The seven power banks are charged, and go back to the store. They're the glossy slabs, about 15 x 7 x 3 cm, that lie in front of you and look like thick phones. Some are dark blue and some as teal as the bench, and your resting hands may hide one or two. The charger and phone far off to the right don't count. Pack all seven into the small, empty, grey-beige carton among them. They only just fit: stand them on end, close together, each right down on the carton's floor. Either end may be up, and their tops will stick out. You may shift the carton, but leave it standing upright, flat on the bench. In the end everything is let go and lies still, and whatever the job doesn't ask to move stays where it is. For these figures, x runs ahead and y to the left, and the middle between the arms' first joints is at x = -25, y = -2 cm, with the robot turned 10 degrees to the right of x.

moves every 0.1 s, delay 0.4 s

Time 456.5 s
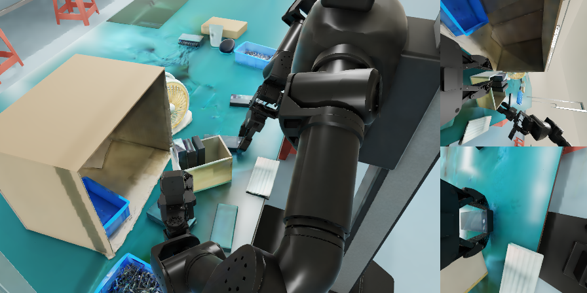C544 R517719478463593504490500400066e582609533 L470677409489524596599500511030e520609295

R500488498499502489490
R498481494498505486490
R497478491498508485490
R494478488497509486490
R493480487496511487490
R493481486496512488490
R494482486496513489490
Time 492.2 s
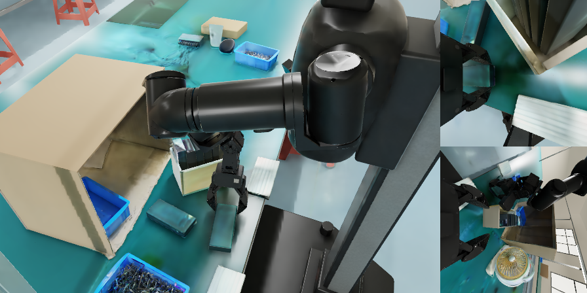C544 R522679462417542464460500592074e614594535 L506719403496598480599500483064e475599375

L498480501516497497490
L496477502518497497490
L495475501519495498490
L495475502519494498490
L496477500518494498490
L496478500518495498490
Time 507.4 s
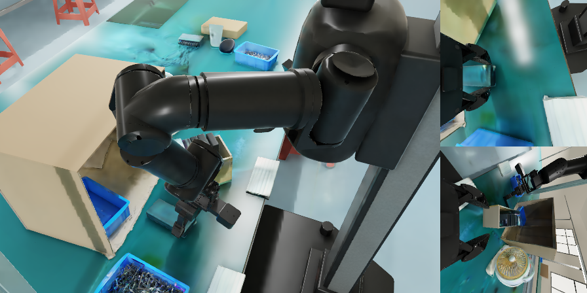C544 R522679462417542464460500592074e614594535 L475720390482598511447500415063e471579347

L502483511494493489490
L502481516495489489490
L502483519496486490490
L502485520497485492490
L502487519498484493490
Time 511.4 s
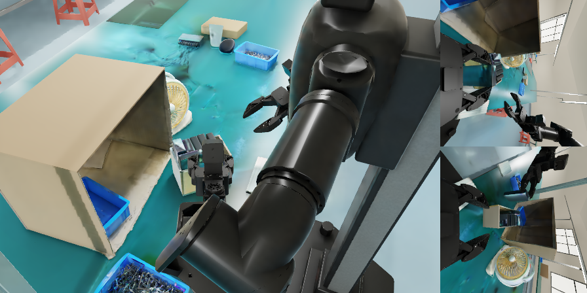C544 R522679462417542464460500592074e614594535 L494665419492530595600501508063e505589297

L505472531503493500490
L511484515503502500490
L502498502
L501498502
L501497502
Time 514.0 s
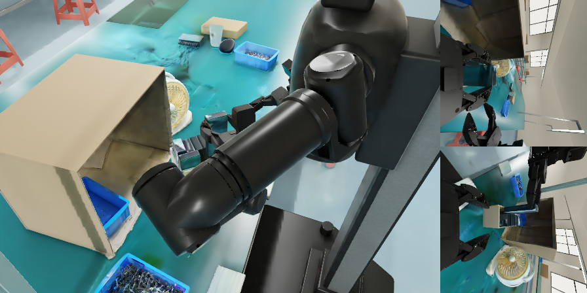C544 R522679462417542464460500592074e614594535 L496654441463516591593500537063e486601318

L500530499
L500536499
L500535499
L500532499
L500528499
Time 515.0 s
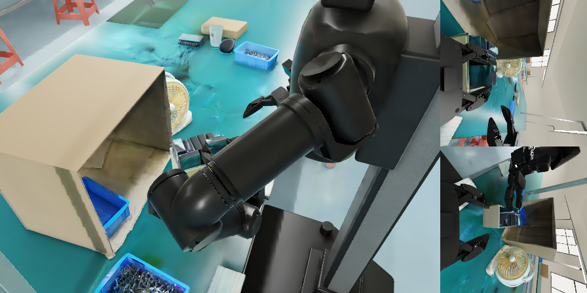C544 R522679462417542464460500592074e614594535 L496678441463516591593500538063e488615328

L500507499
L500506499
L501507500
L502507500
L501506499
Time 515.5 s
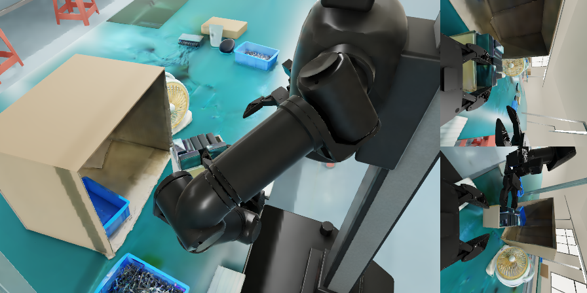C544 R522679462417542464460500592074e614594535 L497684441463516591593500538063e489619331

L500506499
L500504499
L501503500
hold
hold
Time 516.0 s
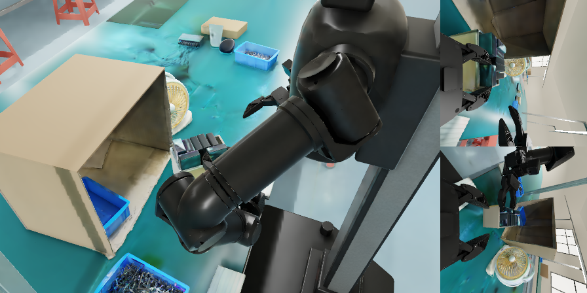C544 R522679462417542464460500592074e614594535 L497686441463516591593500538063e490621332

hold
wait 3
L500501499499501500514
L500501499499501500511
L499501498500500500509
hold
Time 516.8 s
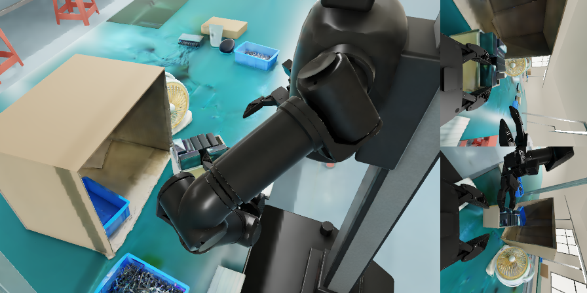C544 R522679462417542464460500592074e614594535 L497687441463516591593500538063e490622332

hold
hold
hold
L501493498
L502486497
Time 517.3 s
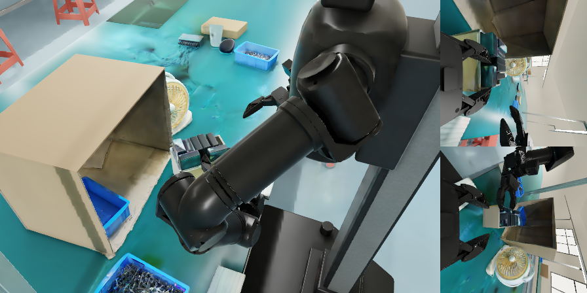C544 R522679462417542464460500592074e614594535 L497687441463516592593500537073e490621332

L504474492
L505466488
L507464482498503498500
L509465477495507498500
L508465474494508498500
L508464474495508498500
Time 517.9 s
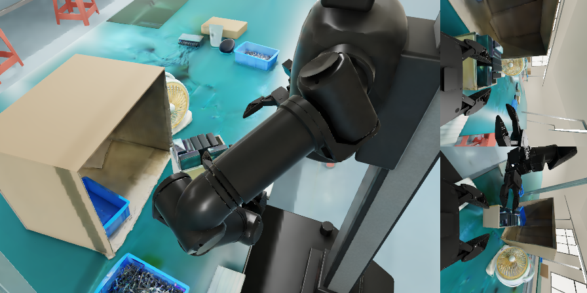C544 R522679462417542464460500592074e614594535 L498680439464516592593500537073e489616327

L502477484498504499500
L496491495
hold
hold
hold
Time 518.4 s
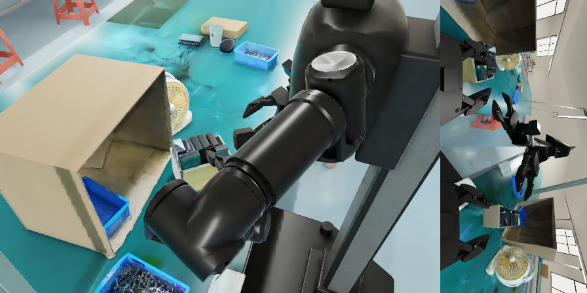C544 R522679462417542464460500592074e614594535 L504664428477525594597500524073e494596307

hold
hold
hold
hold
hold
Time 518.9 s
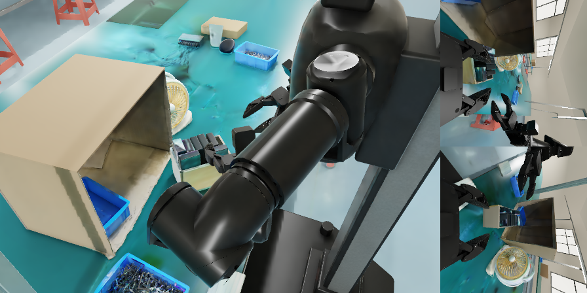C544 R522679462417542464460500592074e614594535 L503663427477525594597500524073e496594305

hold
hold
hold
hold
hold
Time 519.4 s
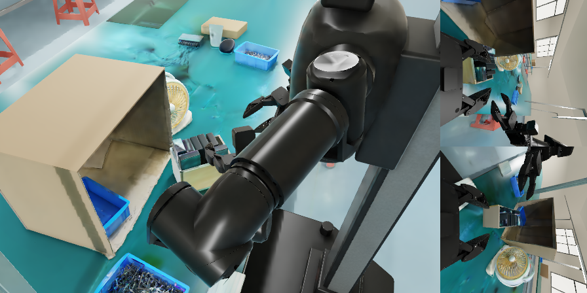C544 R522679462417542464460500592074e614594535 L503663427477525594597500524073e496594305

done
